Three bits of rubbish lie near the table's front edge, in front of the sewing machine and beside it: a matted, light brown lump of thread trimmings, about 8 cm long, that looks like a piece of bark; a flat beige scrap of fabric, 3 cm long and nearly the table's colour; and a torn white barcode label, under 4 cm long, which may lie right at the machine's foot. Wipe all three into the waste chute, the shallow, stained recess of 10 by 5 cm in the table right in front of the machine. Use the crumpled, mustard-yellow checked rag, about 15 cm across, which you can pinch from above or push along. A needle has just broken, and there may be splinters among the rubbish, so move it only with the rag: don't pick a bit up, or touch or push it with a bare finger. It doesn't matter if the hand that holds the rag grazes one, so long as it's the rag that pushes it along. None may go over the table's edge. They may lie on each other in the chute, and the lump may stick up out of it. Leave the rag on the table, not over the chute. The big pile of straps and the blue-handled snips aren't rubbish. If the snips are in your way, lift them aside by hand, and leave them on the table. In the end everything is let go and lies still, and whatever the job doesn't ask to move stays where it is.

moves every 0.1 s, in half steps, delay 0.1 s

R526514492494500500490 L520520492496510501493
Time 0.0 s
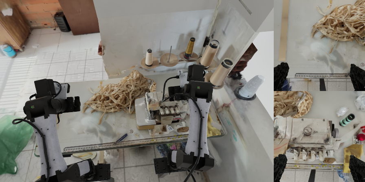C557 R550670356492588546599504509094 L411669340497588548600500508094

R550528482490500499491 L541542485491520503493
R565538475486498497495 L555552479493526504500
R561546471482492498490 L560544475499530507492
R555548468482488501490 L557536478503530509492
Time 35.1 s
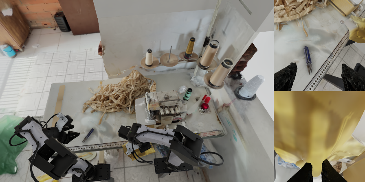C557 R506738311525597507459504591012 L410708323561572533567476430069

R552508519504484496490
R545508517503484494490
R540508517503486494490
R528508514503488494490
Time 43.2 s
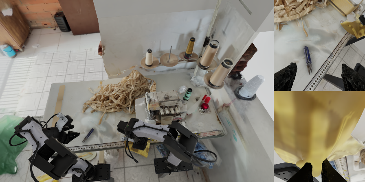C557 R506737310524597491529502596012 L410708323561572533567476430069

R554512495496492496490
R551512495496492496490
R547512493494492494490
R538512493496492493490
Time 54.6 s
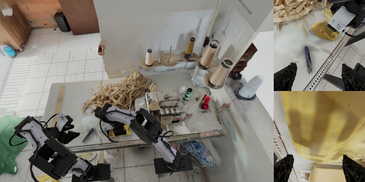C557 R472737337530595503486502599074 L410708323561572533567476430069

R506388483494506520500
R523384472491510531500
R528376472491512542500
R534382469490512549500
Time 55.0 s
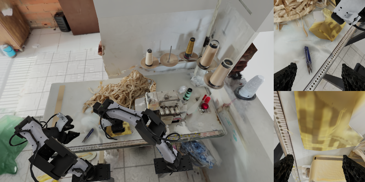C557 R471726337520598502488501599074 L410708323561572533567476430069

R534396466487510549500
R519432470487506535500
R504462476491502523500
R497484480493498513500
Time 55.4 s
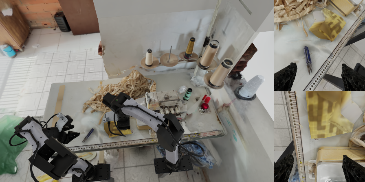C557 R475711334498600498494502600074 L410708323561572533567476430070

R499492484496498507500
R499488487497498508500
R500488489499498507500
R500488492499498507500
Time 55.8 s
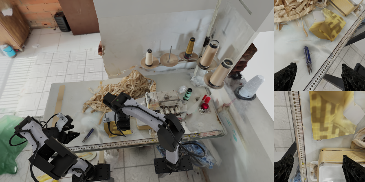C557 R475712333498600495494504600074 L410708323561572533567476430069

R499486496501500507500
R499488499
R499496501
hold
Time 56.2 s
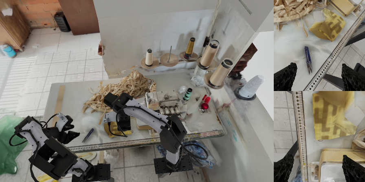C557 R475710332495600496493504600074 L410708323561572533567476430069

R500502503
R500502503
hold
hold
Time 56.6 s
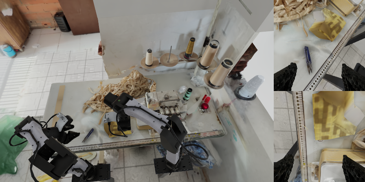C557 R475710332495600496493504600074 L410708323561572533567476430070

hold
hold
hold
hold
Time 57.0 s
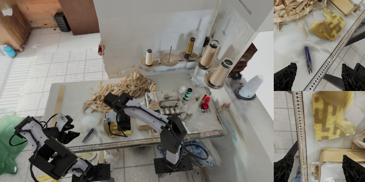C557 R475710332495600496493504600074 L410708323561572533567476430069

hold
hold
hold
hold
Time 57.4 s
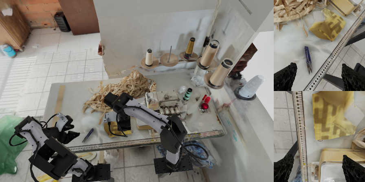C557 R475710332495600496493504600074 L410708323561572533567476430069

done
